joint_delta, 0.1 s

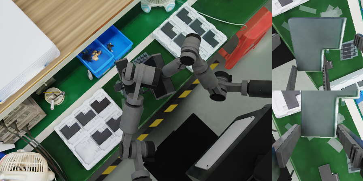R joints 150 -121 -91 -76 -1 115 -44, 436 11 237, 27 37 -89, 91 -40 11, 43. L joints -149 -120 128 -67 -19 122 -121, 470 62 257, 10 -3 -99, 90 -42 10, 86. Camera 268 208 1187, 18 -17 -97, -70 -72 0

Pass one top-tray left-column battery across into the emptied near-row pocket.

R515505496506515507511488 L501504499500501498501499
